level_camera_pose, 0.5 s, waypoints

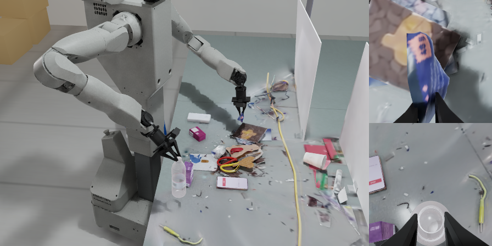R -32 1042 1263, 68 66 -31, -41 -1 -91, 28. L 325 1179 1818, 9 98 -19, -98 12 17, 14. Base. Head 0 57. Camera 1310, 0 56 83, 100 0 0
R492760566568566469459499409028 L581795704509598481402512517014 B500500500 E500500

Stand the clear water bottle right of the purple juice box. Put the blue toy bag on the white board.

R490767571569566471461500408017 L571795689508598481402512519000
